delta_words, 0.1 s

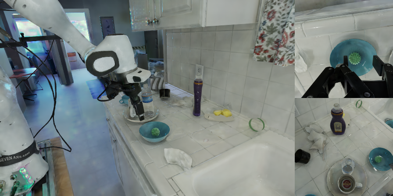R -56 349 644, 17 98 6, -32 0 95, 52. Camera 482, -3 38 92, 100 7 0

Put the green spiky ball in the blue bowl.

R right 4 tipaway 0 close 1
